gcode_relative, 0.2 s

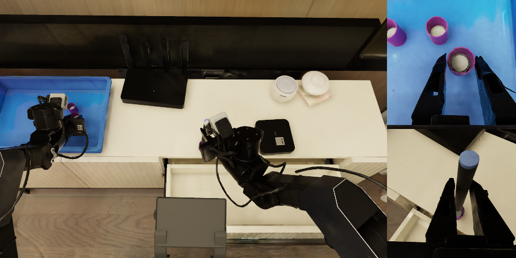R 496 -39 148, 77 46 -44, 51 -86 0, 14. L 569 360 53, 76 3 -65, 3 -100 0, 26. Camera 150 1 854, 44 0 -90, 3 -100 2

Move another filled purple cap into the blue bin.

T1 G91 G1 X0.0 Y0.0 Z0.0 A0.0 B0.0 C0.0 S0.0
T2 G91 G1 X0.7 Y-0.5 Z-6.9 A0.0 B0.0 C0.0 S20.2
